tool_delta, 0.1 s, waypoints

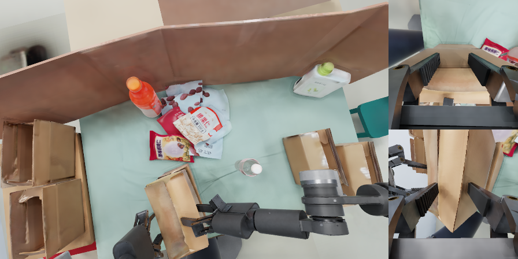R -4 582 -175, -68 71 -16, 64 69 35, 57. L -106 593 -207, 10 99 4, -36 0 93, 55. Camera 868, 0 99 12, 100 0 0

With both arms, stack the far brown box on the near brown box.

R499499503500500500497 L499499502500499500499
